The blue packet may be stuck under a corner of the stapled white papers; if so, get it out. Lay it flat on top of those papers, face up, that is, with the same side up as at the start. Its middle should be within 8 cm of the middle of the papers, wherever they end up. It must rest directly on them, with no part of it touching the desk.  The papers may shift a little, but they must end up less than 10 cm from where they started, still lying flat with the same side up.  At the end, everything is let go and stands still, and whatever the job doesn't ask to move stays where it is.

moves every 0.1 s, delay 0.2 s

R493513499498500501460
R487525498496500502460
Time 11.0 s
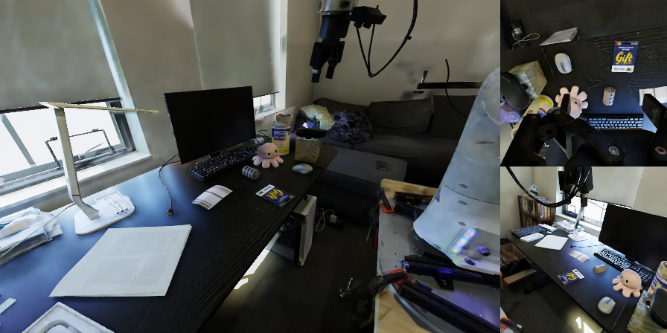C526 R558510412494598518430508429088e643436310

R480538497494500504460
R474545498493500505471
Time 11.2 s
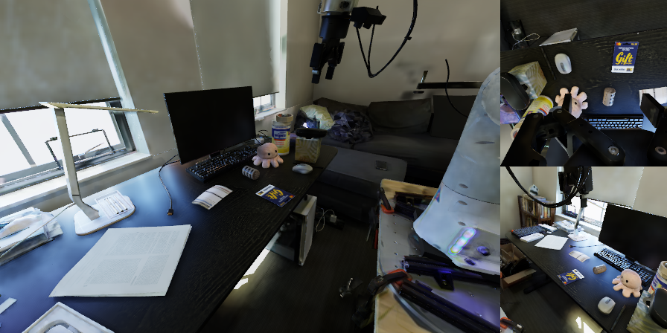C526 R558512411494598517430508429074e642436311

R473547498492500505481
R478536499494500504491
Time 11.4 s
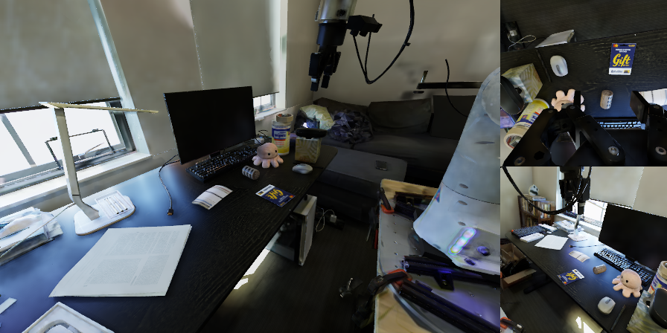C526 R555518411492599514430505429054e640435314

R478535500494500505500
R477535499494499506500
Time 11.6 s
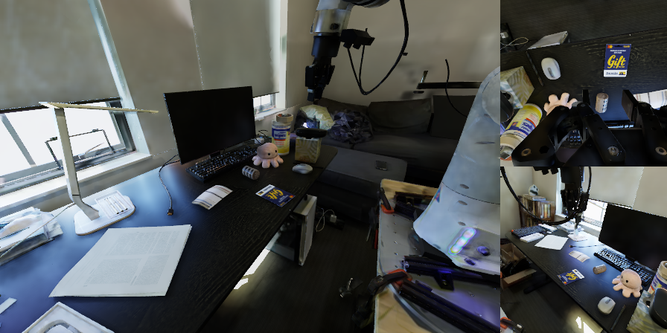C526 R552525410491599510430501429045e637433317

R475540498493499506500
R480533499494499505500
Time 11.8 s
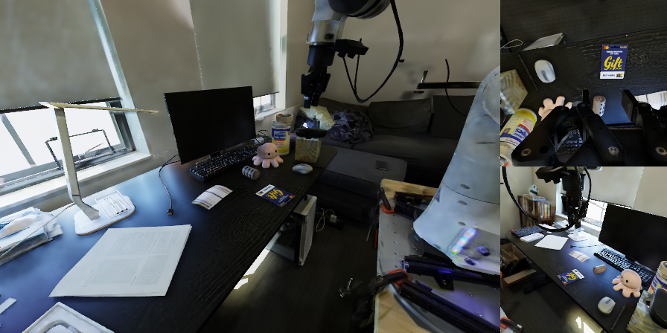C526 R549530410490599508429498429045e635432320

R479535500494499505500
R477536500494499505500
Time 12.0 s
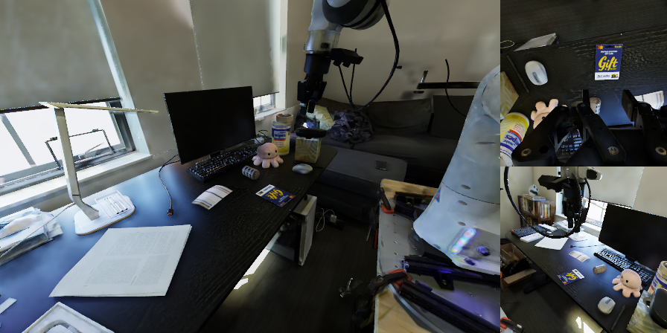C526 R547535409488599504429494429045e632431323

R475540500494499506500
R480533500495499504500
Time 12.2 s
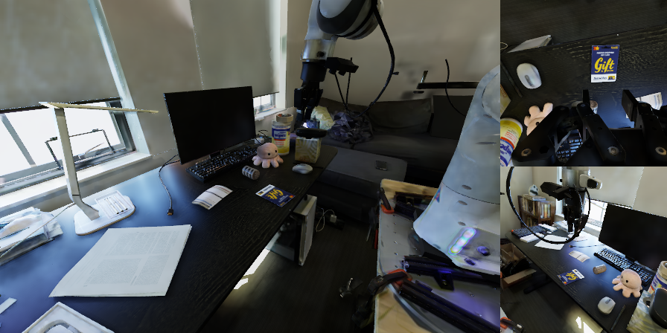C526 R544540409486599501430491430045e629431327

R479535501495499504500
R478537501495499505500
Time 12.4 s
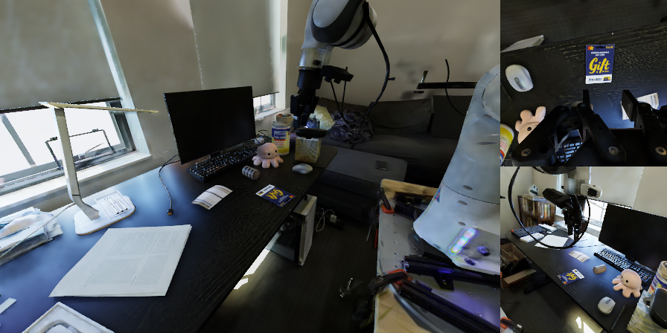C526 R541546408484599498430487430045e625430330

R475540501494499505500
R479532503495499504500
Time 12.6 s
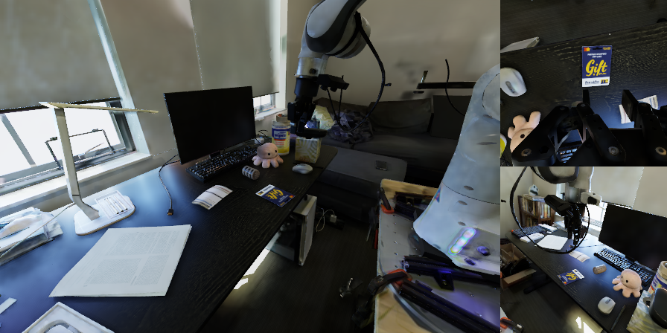C526 R539551407483598495430484430045e621430334

R478534505495499504500
R476535506495499504500
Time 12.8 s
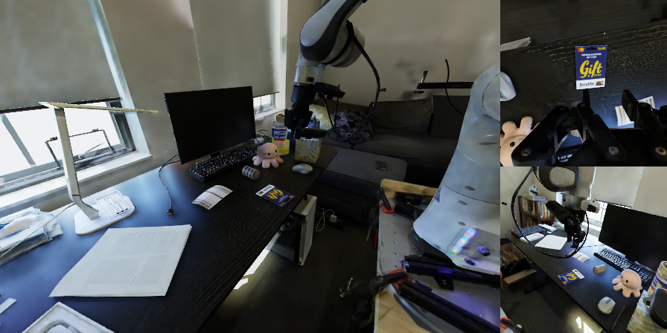C526 R536557406481598491431480431045e617430337

R473539506495499505500
R478533507496499504500
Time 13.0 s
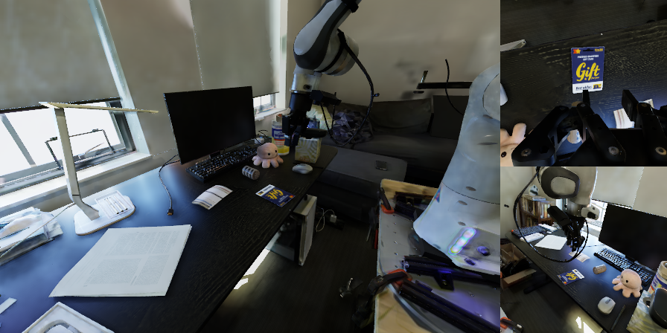C526 R534561406479597488431477431045e612431340

R477536507496499503500
R476538507496499504500
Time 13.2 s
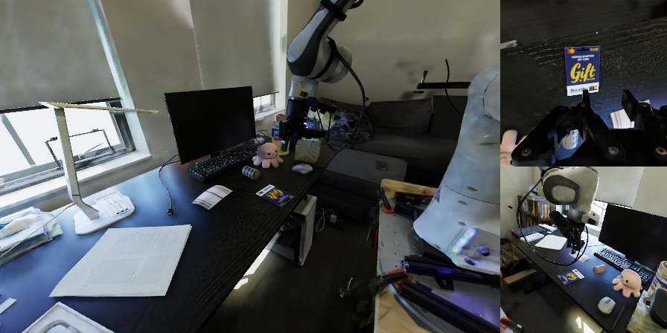C526 R531567405477596485432473432045e606432343

R473541506495499504500
R477534507497499503500
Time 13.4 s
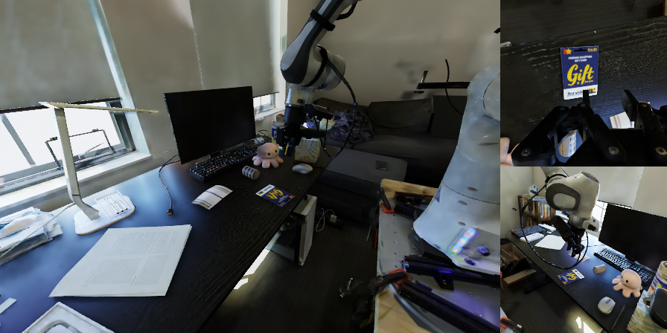C526 R528572405476595482432470433045e600434346

R476537506497499503500
R473538506496500504500
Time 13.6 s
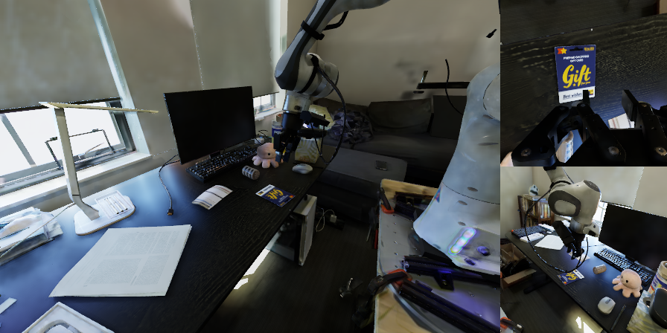C526 R526577404475594479433467433045e595436349

R472540505495500505500
R477535507496500504500
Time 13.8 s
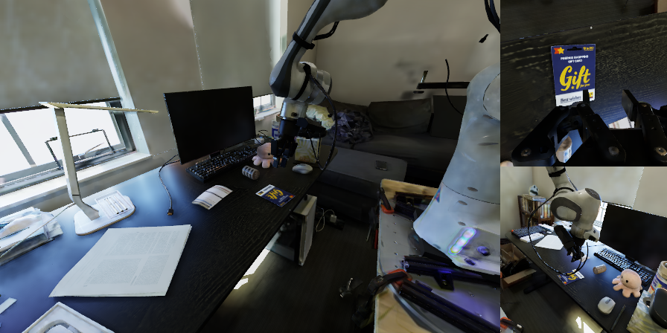C526 R523582404474594477433465434045e590438352

R480532507496499504500
R481527507497499504500
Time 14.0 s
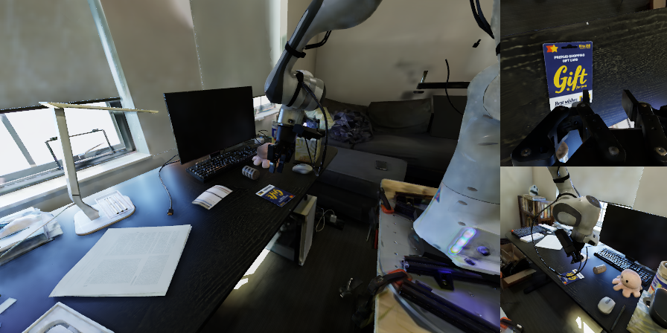C526 R520588403472593475434462435045e585441355

R482523506497500504500
R483519504497500504500
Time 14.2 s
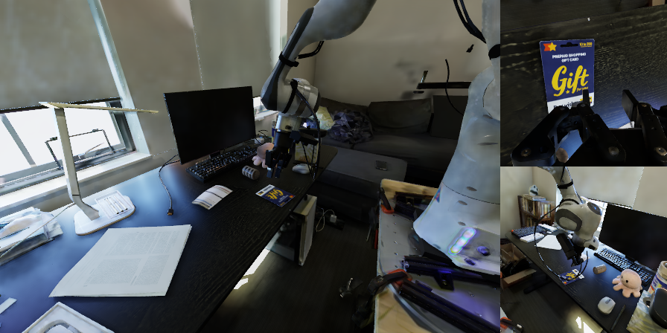C526 R518592404472592473434461435045e581444357

R485515504497500504500
R487512503497500503500
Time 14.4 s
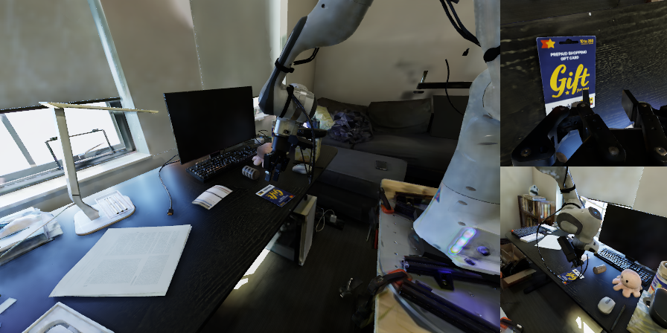C526 R516596404471592472435460436045e578447359

R488509503497500503500
R489508503497500503500
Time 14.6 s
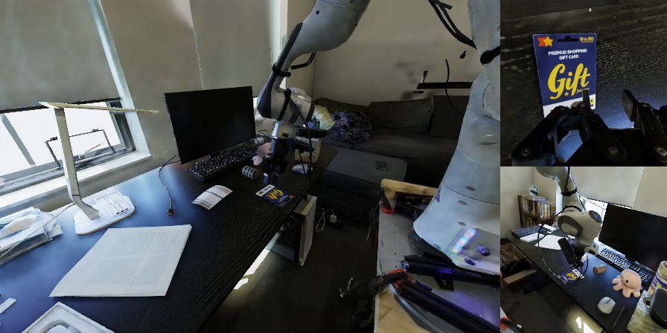C526 R515598404471591471435459436045e577448361

R489508503497500504500
R489508502497499504500
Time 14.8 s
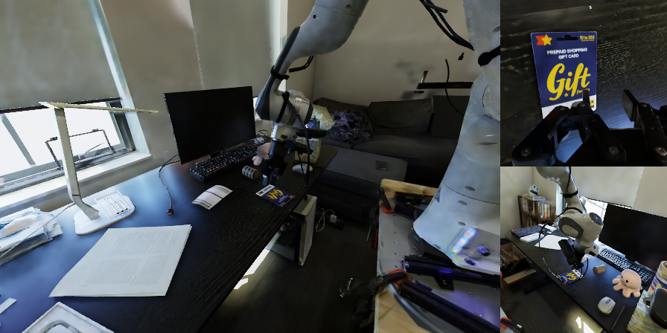C526 R514599404471591470435458437045e576450362

R491506502498499503500
R492503503498500503500
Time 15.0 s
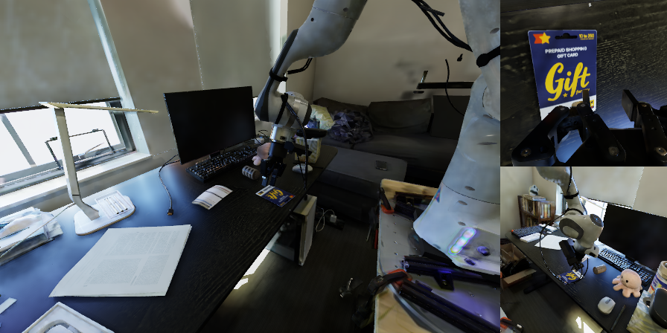C526 R514601404470590470435457437045e575451362

R493501503499500503500
R494499502499500503500
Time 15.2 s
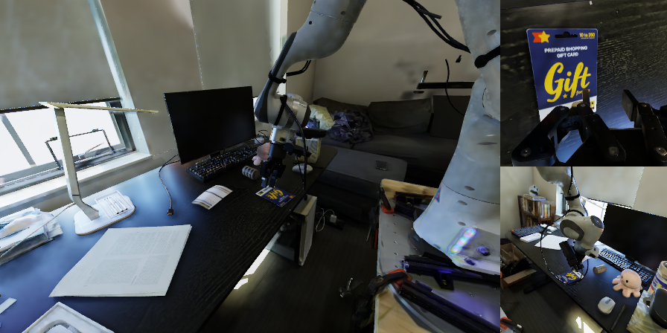C526 R513602404470590469435457437045e574451363

R495498502
R495498502
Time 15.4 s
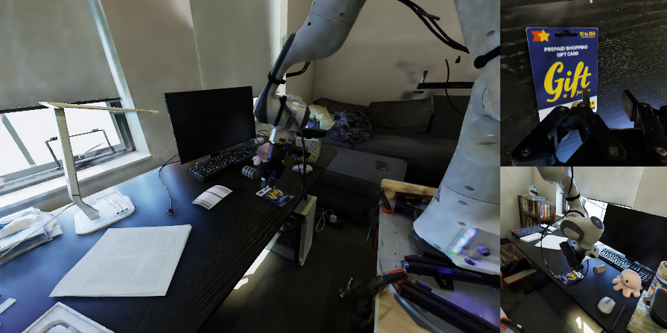C526 R513602404470590469436457437045e574452363

R496499502
R497499501
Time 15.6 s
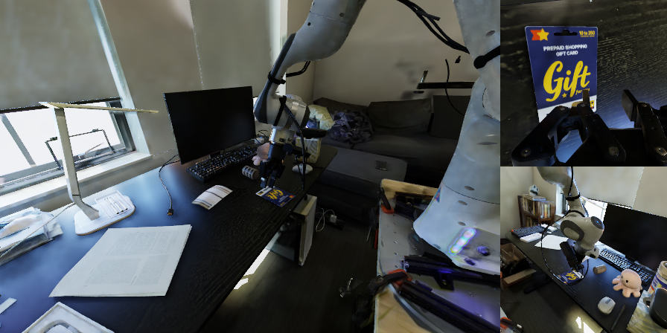C526 R512602404469590469436456437045e574452364

hold
hold
